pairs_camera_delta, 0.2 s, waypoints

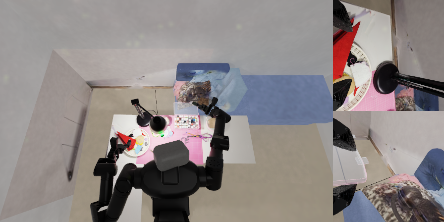R 276 -64 1458, -53 -31 79, 69 39 61, 63. L -354 224 1232, 9 -43 90, 99 11 -5, 91. Camera 1394, -1 -32 -95

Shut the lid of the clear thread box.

R: position x=-1 y=-8 z=-34 rotation rx=+9.3 ry=-0.6 rz=-7.7 grip=+1 | L: position x=+0 y=+0 z=+0 rotation rx=+0.0 ry=-0.1 rz=+0.0 grip=-1
